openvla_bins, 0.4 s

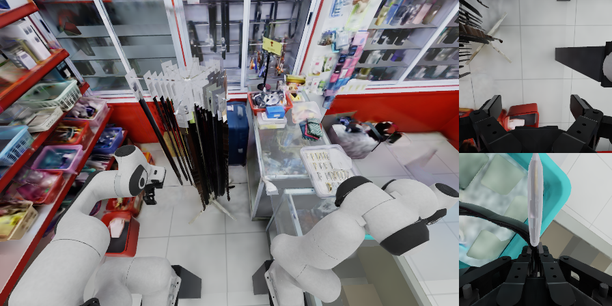R 846 376 891, 12 73 67, 58 50 -65, 5. L -356 202 884, 3 64 76, 4 76 -64, 85. Camera 1125, -1 -62 -78

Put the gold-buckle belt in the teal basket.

128 128 127 128 128 128 1 128 128 128 128 128 128 255
